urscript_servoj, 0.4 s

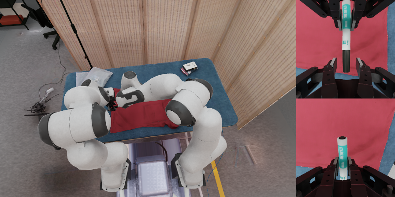R joints 31 18 14 -124 11 148 68, 405 181 138, -4 21 -98, -98 -20 0, 17. L joints 7 -8 0 -157 -32 146 68, 388 264 137, 6 -29 -95, -98 -20 1, 38. Camera -161 23 1167, 51 -1 -86, -3 -100 -1
servoj([0.5328, 0.3139, 0.2498, -2.1714, 0.1896, 2.5812, 1.1949]) # right
rq_move(205) # right
servoj([0.1239, -0.1473, 0.0038, -2.7469, -0.5583, 2.5432, 1.1852]) # left
rq_move(142) # left

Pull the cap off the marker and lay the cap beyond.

servoj([0.5314, 0.3138, 0.2509, -2.1722, 0.1924, 2.5820, 1.1917]) # right
rq_move(255) # right
servoj([0.1211, -0.1468, 0.0033, -2.7505, -0.5675, 2.5512, 1.1959]) # left
rq_move(255) # left
